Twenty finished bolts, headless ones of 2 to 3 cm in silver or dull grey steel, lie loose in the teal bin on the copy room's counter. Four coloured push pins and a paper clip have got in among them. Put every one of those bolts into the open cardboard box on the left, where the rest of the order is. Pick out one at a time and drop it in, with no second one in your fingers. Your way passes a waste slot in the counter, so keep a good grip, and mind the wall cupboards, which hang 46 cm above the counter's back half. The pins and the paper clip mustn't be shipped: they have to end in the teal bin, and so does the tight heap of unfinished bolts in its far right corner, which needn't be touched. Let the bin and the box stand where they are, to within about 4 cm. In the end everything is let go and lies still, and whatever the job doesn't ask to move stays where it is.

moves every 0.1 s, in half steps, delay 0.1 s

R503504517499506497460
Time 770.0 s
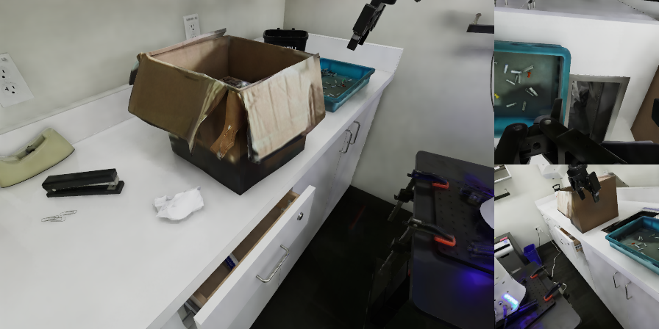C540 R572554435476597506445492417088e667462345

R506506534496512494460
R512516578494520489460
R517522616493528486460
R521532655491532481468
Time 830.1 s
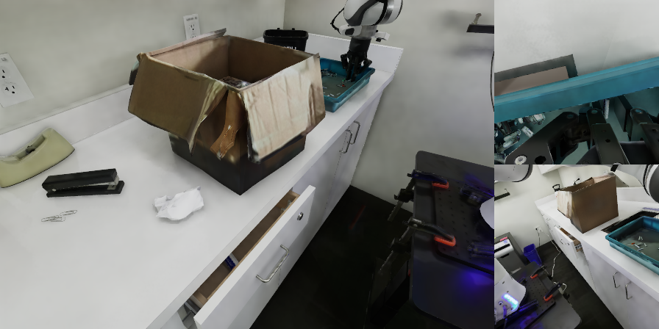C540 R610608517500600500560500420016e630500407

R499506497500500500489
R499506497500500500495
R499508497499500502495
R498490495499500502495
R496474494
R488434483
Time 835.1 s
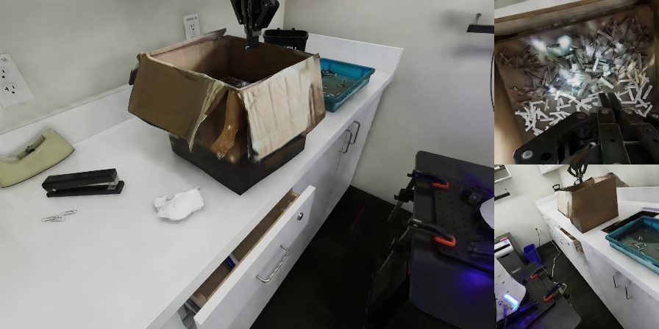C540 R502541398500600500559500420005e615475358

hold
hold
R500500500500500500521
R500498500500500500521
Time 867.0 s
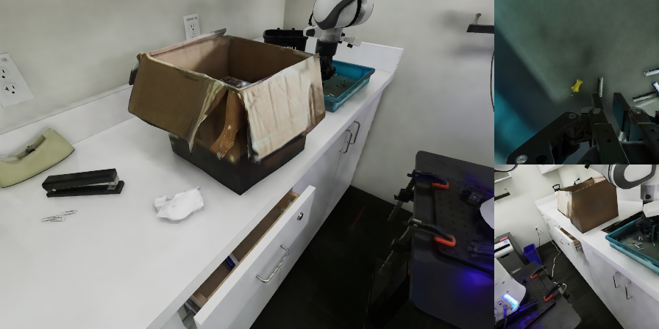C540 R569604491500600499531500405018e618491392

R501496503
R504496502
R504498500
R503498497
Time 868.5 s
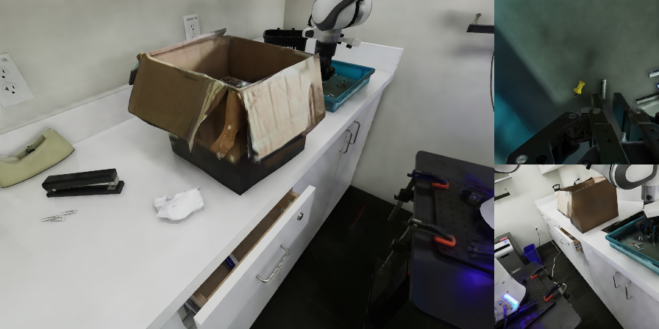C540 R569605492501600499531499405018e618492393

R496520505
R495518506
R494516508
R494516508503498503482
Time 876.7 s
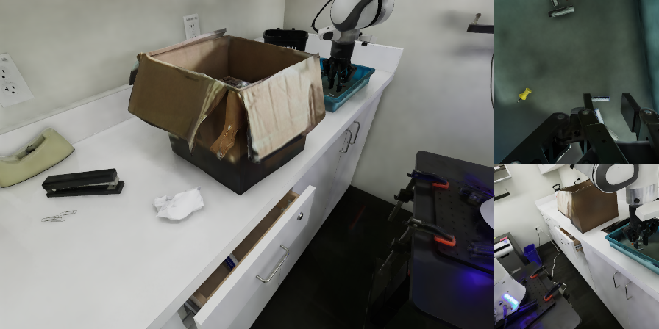C540 R582603481504600500556497417035e625481385

R497502503500496509500
R497498503500498509500
R497500501498498508500
R498500499498498508500
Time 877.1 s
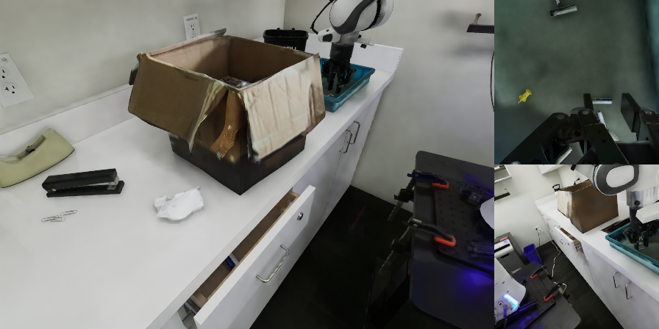C540 R582604481504600500557498418035e625482386

R500500500499498506500
hold
hold
R501500494
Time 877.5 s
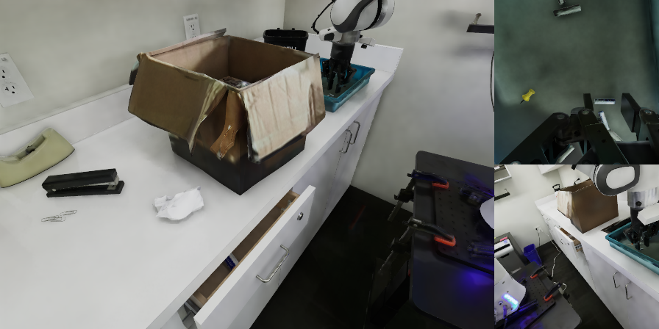C540 R582604482501600500558500418035e625482386

R501498494
R500498496
R502496496
R501496498
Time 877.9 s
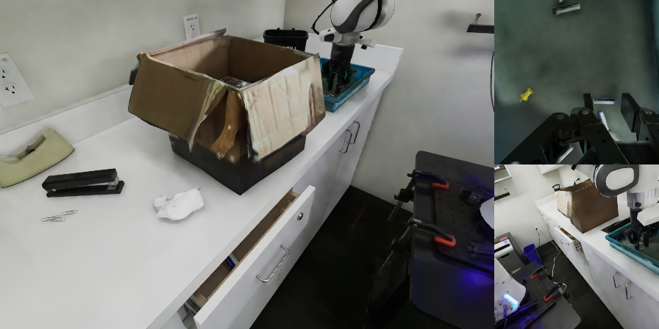C540 R581605481500600500558500418035e625482386

R501496498
R501506498
R500518500
R499522502
R498524504
R497522505
R497522507
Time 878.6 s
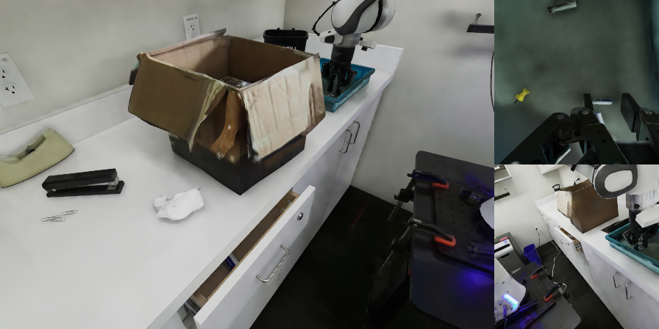C540 R582606481500600500558500418035e625482386

R498524510
R498524510
R498524510500500500465
R497524512500500500465
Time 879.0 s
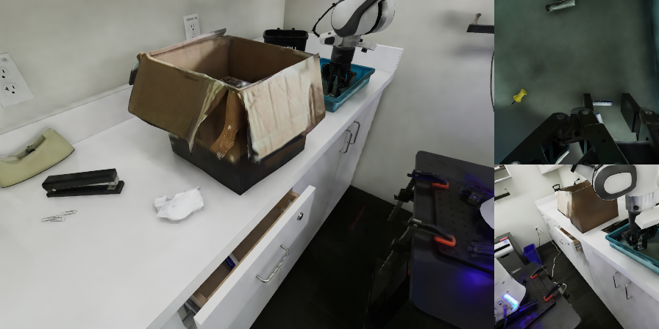C540 R582607480500600500558500418033e625482386

R497522512500500500469
R497520512501500498478
R497510512501500498478
R497502512501500498478
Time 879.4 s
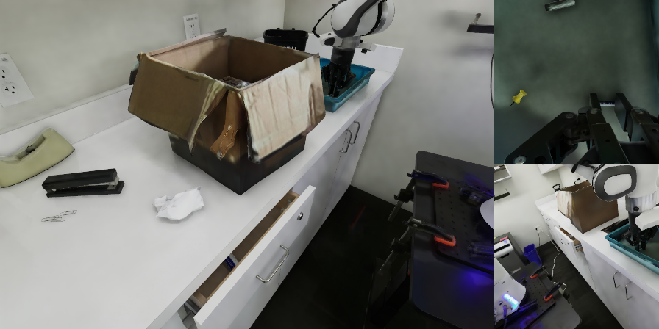C540 R581607480500600500557500418022e625482386

R496478509
R493454506
R485424495
R477402483
R476410476
R479426475499502493490
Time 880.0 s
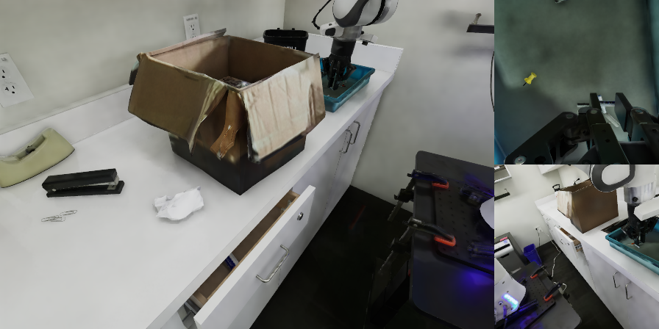C540 R578598479497600501558502419022e627479383

R491458482498502490490
R502484492498504490490
R509500500498504490490
R512504503500504491490
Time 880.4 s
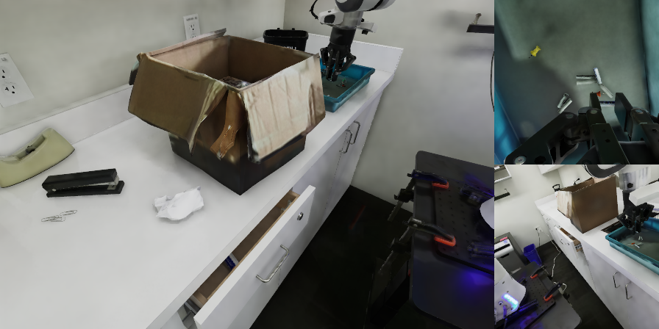C540 R575591476496600500559502420022e629476379

R511504505500504491490
R511504505500504491490
R509504504500504491490
R504502506501504494490
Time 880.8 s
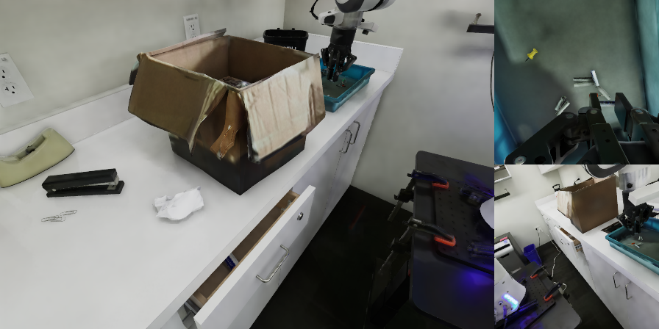C540 R576591476498600500559501419022e629476379

R499502506
R497500507
R497502507
R497502507
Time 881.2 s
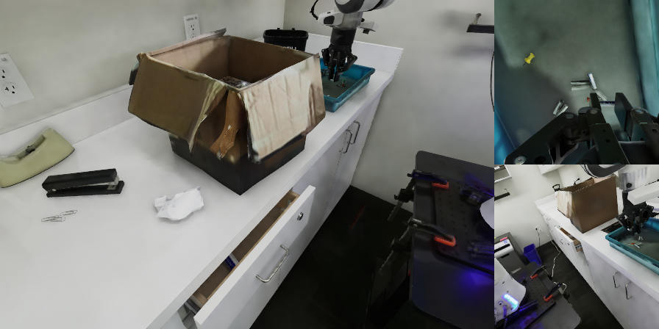C540 R577591476500600500557500418022e628476379

R497502505
hold
hold
hold
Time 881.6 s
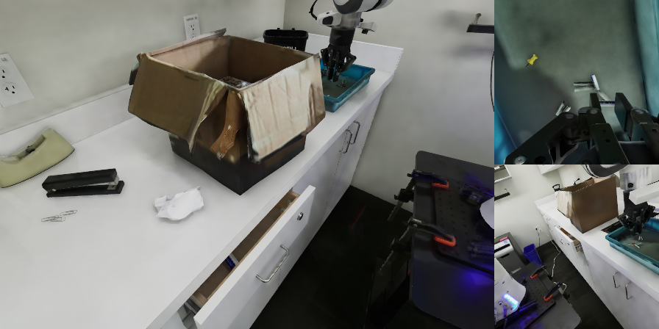C540 R576591477501600500557500418022e628477380

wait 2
R499484497
R498468495
R488430483
R478398472
R458366448
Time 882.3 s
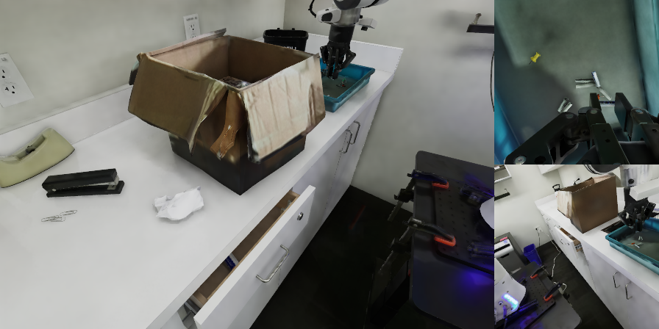C540 R575587477501600500557499418022e628476379

R445350428
R431350411
R423358400
R415374393
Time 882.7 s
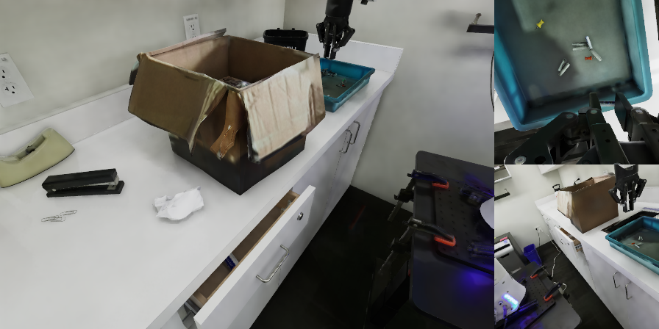C540 R566567468501600500557499418022e631471372

R410386390
R407400387
R403408387
R399420385
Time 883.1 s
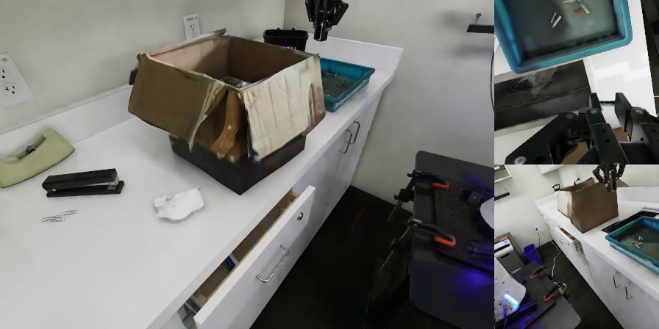C540 R551549451501600500557499418022e633468365

R395426383
R392438382
R388448380
R384464380
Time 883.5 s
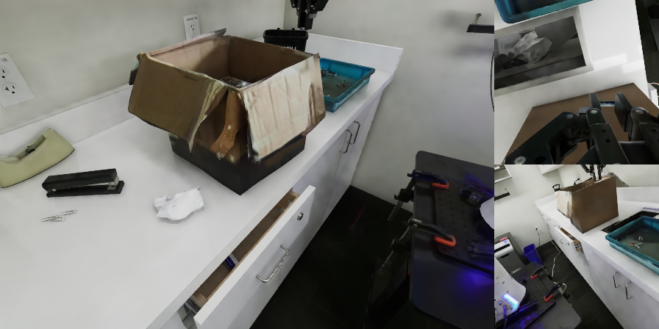C540 R535538433500600500557500418022e631468361

R378480382
R377502386
R377520390
R391534406
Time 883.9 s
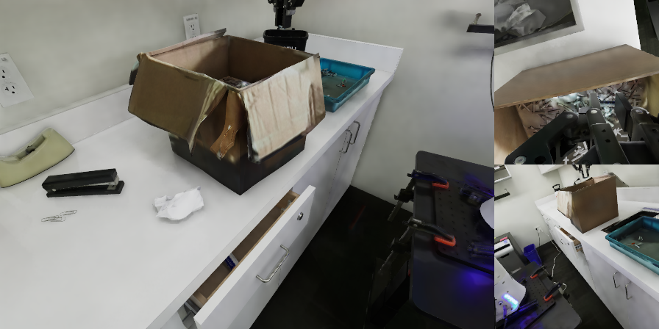C540 R517534413500600500557500418022e625470359

R406540421
R431536448
R447528467
R466516487
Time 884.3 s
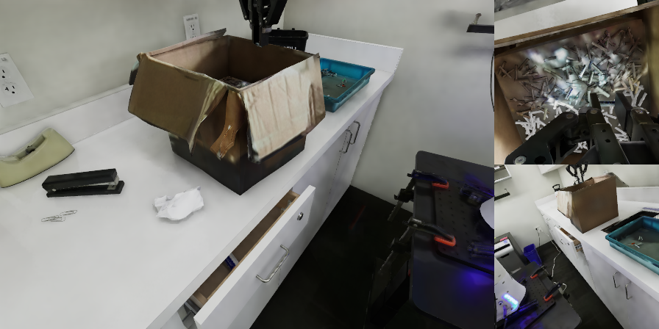C540 R505540399502600500557499418022e617474358

R477506498
R484500501
R486498502
R488500501
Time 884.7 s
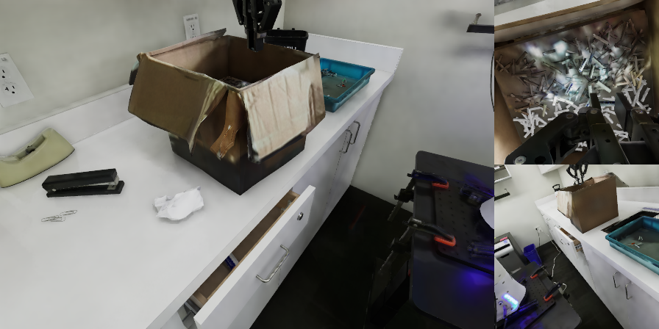C540 R503541398502600500557499418022e615475358

R488502501
R488502501
R491502500
R495502502
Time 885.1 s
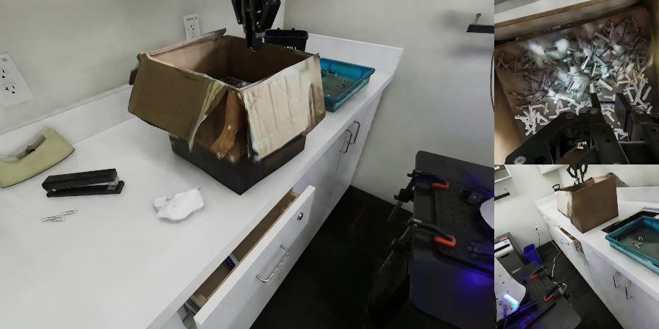C540 R502541398501600500557500418022e615475358

hold
hold
hold
hold
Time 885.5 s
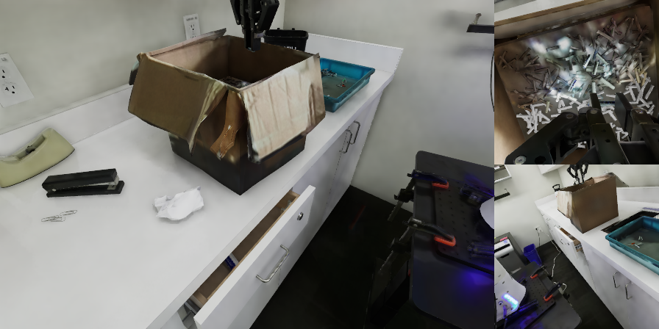C540 R502542399500600500557500418022e615475358

hold
hold
R501500498500500500517
R500498500500500500517
R500498500500500500517
